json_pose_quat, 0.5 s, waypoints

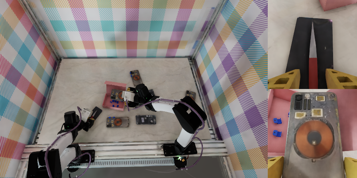R 344 -6 90, 49 64 -60, 86 -22 46, 72. L 230 250 19, 59 -37 -72, -52 -86 1, 31. Camera -123 7 965, 51 -6 -86, -8 -100 2
{"right": {"position": [0.344, -0.006, 0.090], "rotation": [0.068, -0.643, -0.620, -0.444], "gripper": 0.072}, "left": {"position": [0.230, 0.250, 0.019], "rotation": [0.107, 0.893, -0.247, 0.361], "gripper": 0.031}}

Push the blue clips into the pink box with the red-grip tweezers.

{"right": {"position": [0.307, -0.024, 0.117], "rotation": [0.066, -0.653, -0.611, -0.443], "gripper": 0.055}, "left": {"position": [0.230, 0.252, 0.022], "rotation": [0.104, 0.894, -0.247, 0.358], "gripper": 0.032}}
